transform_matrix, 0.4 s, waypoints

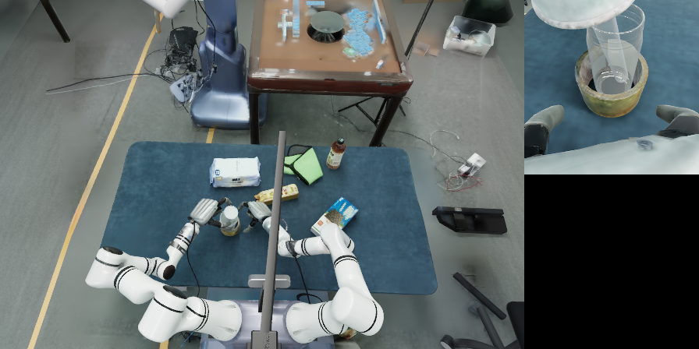R 423 96 46, -20 74 -64, 96 27 1, 96, tips -6 72 143, -9 155 144, -19 82 91, -37 86 78, -52 84 64. L 387 148 185, 12 -74 -66, 98 -1 19, 60, tips -34 83 131, -33 133 157, -7 83 92, 3 93 75, 22 93 73. Camera -99 -2 1331, 51 1 -86, 2 -100 0
right matrix: -0.175 0.964 -0.199 0.423 0.621 0.265 0.738 0.096 0.764 0.006 -0.645 0.046; gripper: 0.096; thumb: -0.006 0.072 0.143; index: -0.009 0.155 0.144; middle: -0.019 0.082 0.091; ring: -0.037 0.086 0.078; little: -0.052 0.084 0.064
left matrix: 0.146 0.982 0.118 0.387 0.667 -0.010 -0.745 0.148 -0.731 0.187 -0.657 0.185; gripper: 0.060; thumb: -0.034 0.083 0.131; index: -0.033 0.133 0.157; middle: -0.007 0.083 0.092; ring: 0.003 0.093 0.075; little: 0.022 0.093 0.073

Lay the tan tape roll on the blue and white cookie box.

right matrix: -0.174 0.965 -0.198 0.421 0.621 0.264 0.738 0.104 0.765 0.005 -0.645 0.042; gripper: 0.093
left matrix: 0.145 0.982 0.118 0.378 0.669 -0.010 -0.743 0.137 -0.729 0.186 -0.659 0.215; gripper: 0.058
